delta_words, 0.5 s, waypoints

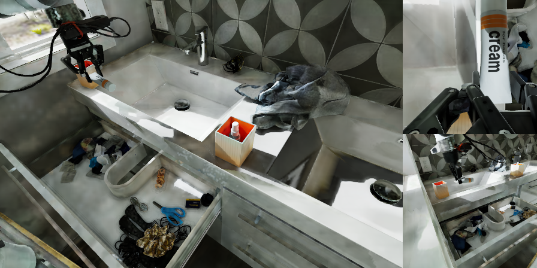R -392 365 669, 12 99 -12, -61 -2 -79, 37. Camera 444, -4 71 71, 100 5 0

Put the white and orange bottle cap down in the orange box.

R left 17 up 99 away 36 tipaway 23 cw 1 tipleft 30 close 37
